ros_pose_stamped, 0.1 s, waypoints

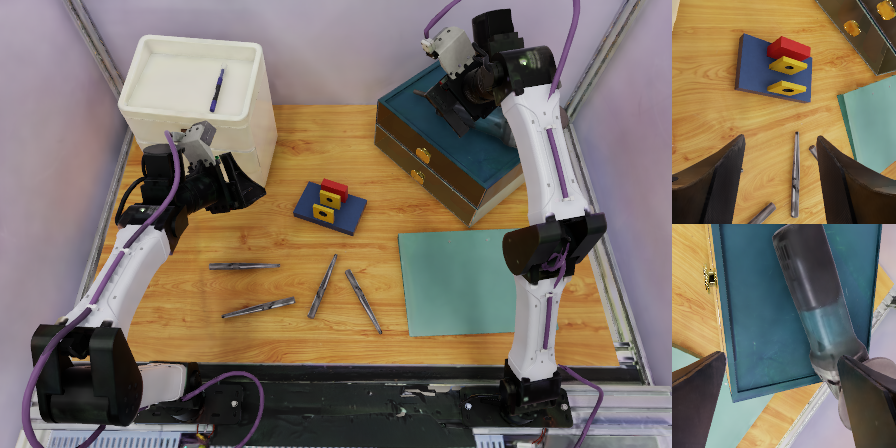R 492 -224 292, 61 12 -78, 59 -73 35, 85. L 357 195 213, 71 -53 -46, -25 -80 55, 50. Camera -158 15 971, 50 2 -86, 1 -100 -1
right_pose: {position: {x: 0.4919, y: -0.2245, z: 0.2925}, orientation: {x: 0.871, y: 0.364, z: 0.322, w: 0.069}}
right_gripper: {position: 0.0854}
left_pose: {position: {x: 0.3570, y: 0.1954, z: 0.2130}, orientation: {x: 0.855, y: 0.009, z: 0.412, w: 0.316}}
left_gripper: {position: 0.0502}

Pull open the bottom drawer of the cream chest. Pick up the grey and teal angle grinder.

right_pose: {position: {x: 0.4939, y: -0.2469, z: 0.2884}, orientation: {x: 0.849, y: 0.431, z: 0.284, w: 0.116}}
left_pose: {position: {x: 0.3658, y: 0.2313, z: 0.1994}, orientation: {x: 0.833, y: -0.022, z: 0.491, w: 0.254}}
left_gripper: {position: 0.0498}
